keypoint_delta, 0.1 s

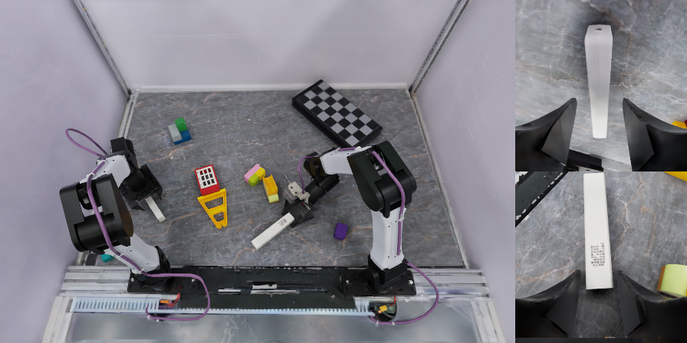R 72 934 351, -74 44 -52, -57 1 82, 45. L -375 920 412, -10 99 12, 80 0 60, 56. Camera 953, -2 87 49, 100 3 0

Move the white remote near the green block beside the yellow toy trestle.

R500500500485500522515500478 L500499500497501498503501504
